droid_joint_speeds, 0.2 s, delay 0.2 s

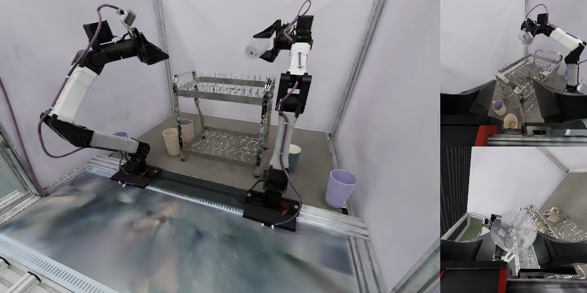R joints 1 109 137 -26 -77 63, 383 -129 521, 21 98 2, 44 -8 -89, 80. L joints -15 36 83 -36 28 2, 133 192 507, 72 -67 17, -66 -74 -12, 92. Camera -578 -304 584, 81 29 -51, 34 -94 0

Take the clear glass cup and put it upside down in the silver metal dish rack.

[0.29, -0.11, 0.08, -0.27, 0.19, 0.20, 0.57, 0.11, 0.24, 0.07, 0.27, 0.49, 0.53, 0.00]
